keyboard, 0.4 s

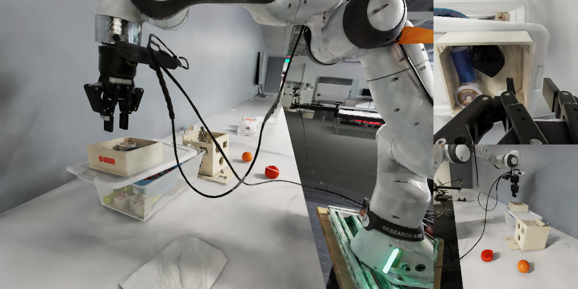R -225 119 483, -9 100 0, -42 -4 -91, 37. Camera 362, 2 29 96, 100 -8 0

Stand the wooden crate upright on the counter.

> a12 f1 w1 x1
